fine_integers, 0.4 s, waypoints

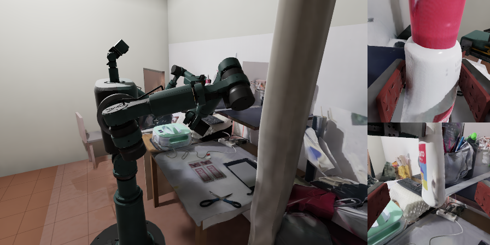R 426 -44 435, 64 77 0, 77 -64 0, 70. L 498 44 491, 14 -97 -22, -99 -14 1, 40. Camera -37 -916 680, 35 87 -34, 93 -37 0
42643,-4386,43456,-17012,-7919,-17033,7026,49783,4357,49145,14913,-12838,11784,3979

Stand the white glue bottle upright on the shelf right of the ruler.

42735,-4520,43143,-17058,-7922,-17007,7024,49602,3814,49359,14702,-12999,11615,0
